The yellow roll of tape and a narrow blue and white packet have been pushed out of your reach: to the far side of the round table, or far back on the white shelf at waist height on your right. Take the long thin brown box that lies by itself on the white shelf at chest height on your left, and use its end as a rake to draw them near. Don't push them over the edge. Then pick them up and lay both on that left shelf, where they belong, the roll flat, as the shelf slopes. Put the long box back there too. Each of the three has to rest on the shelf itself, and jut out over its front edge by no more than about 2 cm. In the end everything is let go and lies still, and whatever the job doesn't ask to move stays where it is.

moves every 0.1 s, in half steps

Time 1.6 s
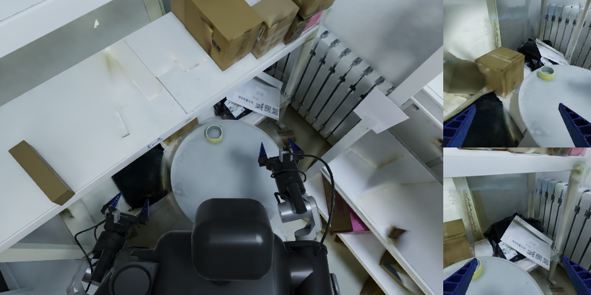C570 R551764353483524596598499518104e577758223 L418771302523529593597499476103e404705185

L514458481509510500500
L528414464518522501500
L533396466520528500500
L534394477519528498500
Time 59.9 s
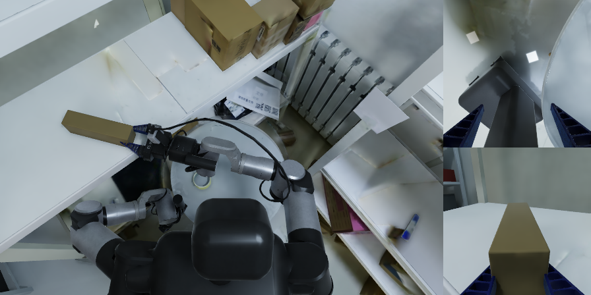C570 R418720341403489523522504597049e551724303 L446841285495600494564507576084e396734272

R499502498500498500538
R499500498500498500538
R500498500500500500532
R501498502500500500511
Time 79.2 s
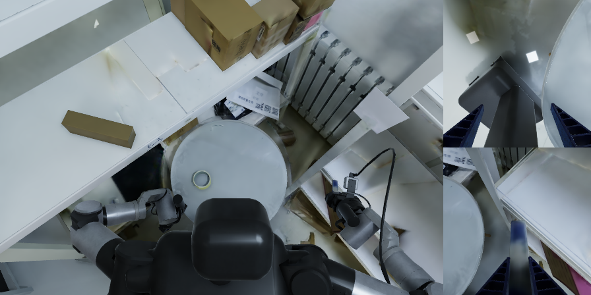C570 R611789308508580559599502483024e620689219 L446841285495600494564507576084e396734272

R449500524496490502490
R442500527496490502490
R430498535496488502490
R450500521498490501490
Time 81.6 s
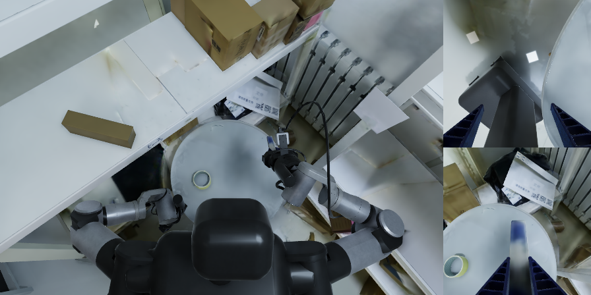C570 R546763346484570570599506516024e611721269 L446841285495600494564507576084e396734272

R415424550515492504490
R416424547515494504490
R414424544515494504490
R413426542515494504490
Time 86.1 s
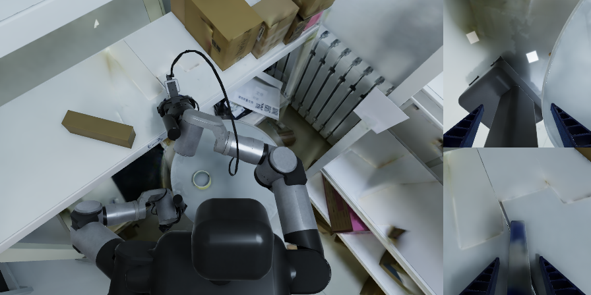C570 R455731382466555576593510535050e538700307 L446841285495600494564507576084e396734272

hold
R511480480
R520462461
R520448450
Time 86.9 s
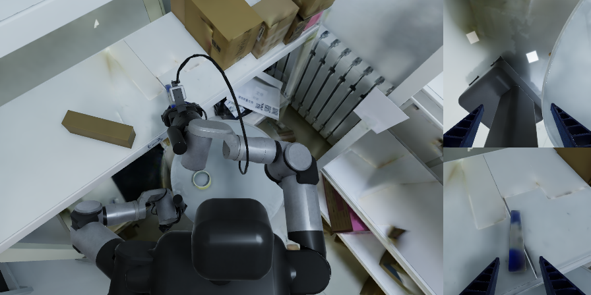C570 R462717368466556576593510535050e546695309 L446841285495600494564507576084e396734272

R500486491
hold
hold
L505502502501502497500e502502499
L516506513505508496500e504508494
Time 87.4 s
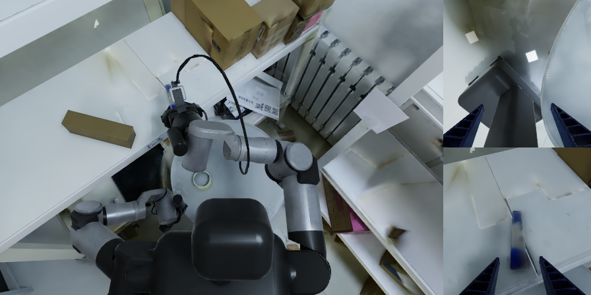C570 R462716367466556576593510535050e546694309 L447841285496600495565506575084e396735271

L530510524511518491500e508518488
L546512535518526486500e509526481
L555512542522534486500e513532475
L563510551529538485500e517538469
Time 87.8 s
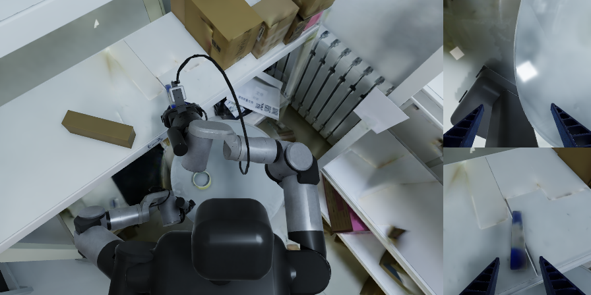C570 R462716367466556576593510535050e546694309 L457843293506599510580490558084e399740267

L566506557533540486500e516538462
L560502559536542489500e519540457
L556496563539544494500e522540451
L547492563541542500500e523540448
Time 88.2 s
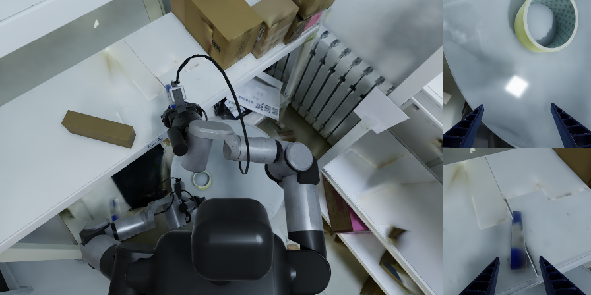C570 R462716367466556576593510535050e546694309 L469843307519592533593473523084e403748259

L535486561543538503500e525536446
L522484556542536510500e525532446
L509484551539532516500e526528445
L499484544536528517500e525524448
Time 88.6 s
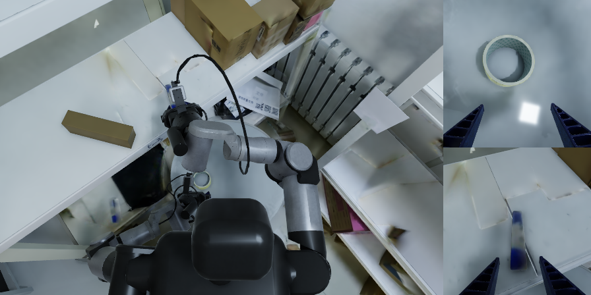C570 R462716367466556576593510535050e546694309 L473839319523581554597480489084e408754248

L488488533530524520500e522518451
L483490527527520521500e521514458
L485492520521514519500e518512466
L486496513513510514500e515508474
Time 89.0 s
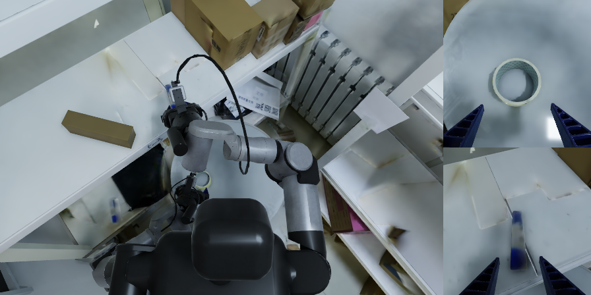C570 R462716367466556576593510535050e546694309 L471836325521573565596497473084e411757240

L492498506508506508500e508504483
L494500502e504502494
hold
hold
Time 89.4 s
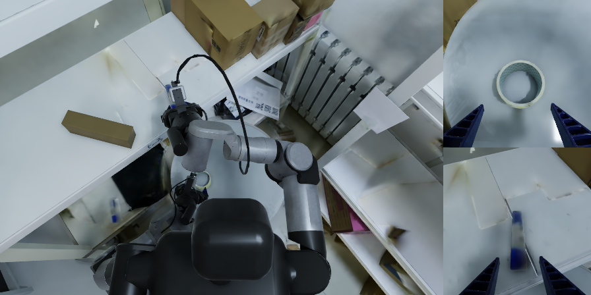C570 R462716367466556576593510535050e547695309 L470836325520572567596500471084e412757238

hold
hold
R528512503503500501500 L500500500500500500519
R553524507505500502500 L500500500500500500519
R565536509505500502500 L500500500500500500511
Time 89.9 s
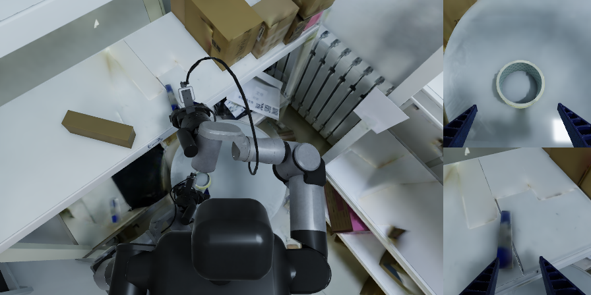C570 R470719369466553577593510534050e553697309 L470836325520572567596500471101e412757239

R538526501
R540524498504500498500 L503510507
R551526497506500499500 L508518514
R565538498506500499500 L509522520
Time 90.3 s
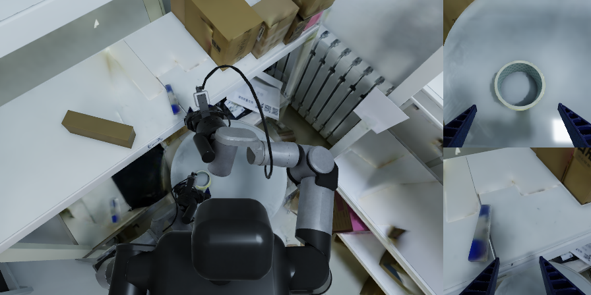C570 R479722369466551579594508534050e563701308 L470838326520572567596500471101e414758239

R539526494 L506514513
R539528494504500500500e540534487 L504514514
R550532496508502503500e550542480 L507518517498502501500
R563542495505504502500 L509520520
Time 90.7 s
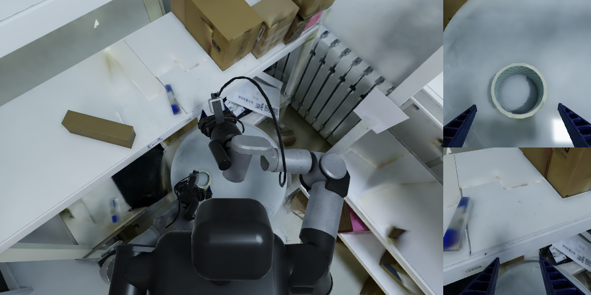C570 R491729369467546582594507533050e575708305 L472842330520572566596500471101e417759243

R536528493 L506512513
R534530494504500500500 L507512510
R548536495509502500500 L506516513
R561552491506504499500 L506520515
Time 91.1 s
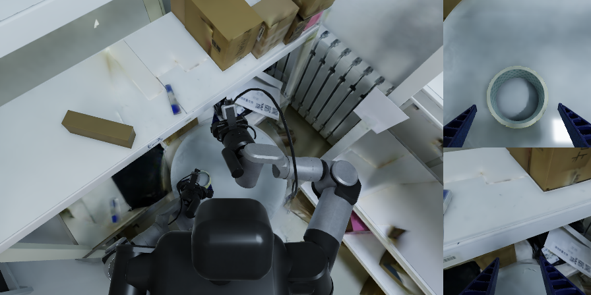C570 R501734369469542585595506531050e584713300 L473845332521572566596500471101e419760245

R533534490 L502512510
R534534492503502501500 L502510510
R545538494507502501500 L504512514
R560556492506504499500e549540448 L504516514
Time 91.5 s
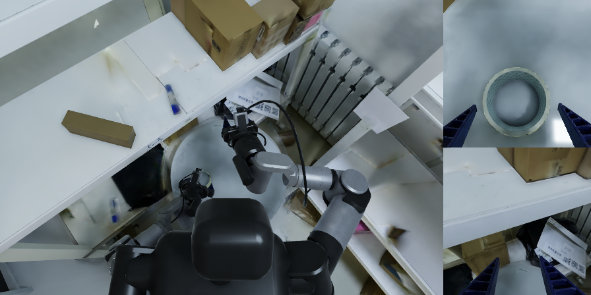C570 R510741368471538588595505530050e592717293 L474848334521572566596500470101e422761247

R534536492e528530464 L500510511
R535534489503502501500 L500510509
R545534494509502500500 L502510510
R559552490506504499500 L503514512
